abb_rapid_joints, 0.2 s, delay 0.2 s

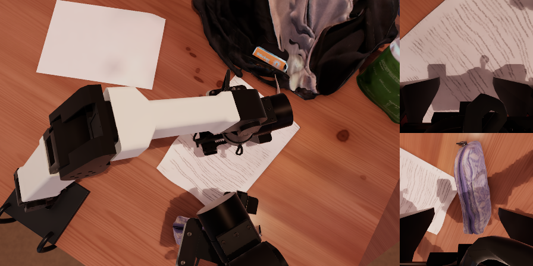R joints 60 85 65 -63 1 -51, 133 -70 135, 5 10 -99, -94 -33 -8, 88. L joints -42 128 100 -60 -1 -90, 316 12 37, 2 -2 -100, -69 72 -3, 75. Camera 150 9 761, 19 11 -98, 52 -85 1
T_ROB_R: MoveAbsJ [60.0,84.8,65.2,-63.3,0.7,-50.9], vmax, fine, tool0;
T_ROB_R: g_MoveTo 88.2;
T_ROB_L: MoveAbsJ [-42.0,127.9,99.8,-59.8,-0.6,-89.9], vmax, fine, tool0;
T_ROB_L: g_MoveTo 74.7;

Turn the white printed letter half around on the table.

T_ROB_R: MoveAbsJ [62.7,90.8,70.2,-67.8,1.1,-54.4], vmax, fine, tool0;
T_ROB_L: MoveAbsJ [-41.7,129.1,100.6,-61.6,-0.5,-90.7], vmax, fine, tool0;
